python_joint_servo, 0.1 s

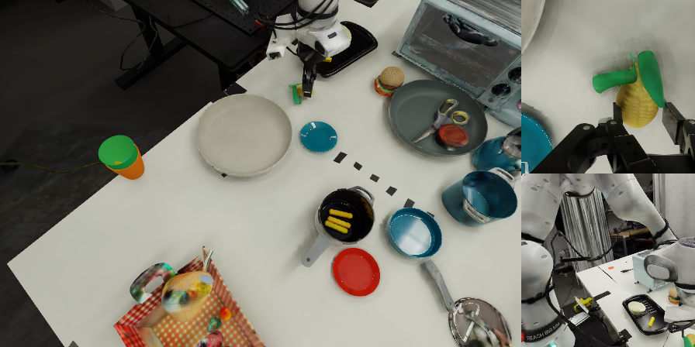R joints 18 33 -39 -136 63 154 -102, 421 -222 30, 6 3 -100, -46 89 0, 43. Camera 699 -755 654, -29 34 -89, 76 65 0
arm.servo_j([0.320, 0.578, -0.687, -2.381, 1.100, 2.688, -1.783])
arm.gripper.move(0.043)

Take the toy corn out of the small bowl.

arm.gripper.move(0.008)
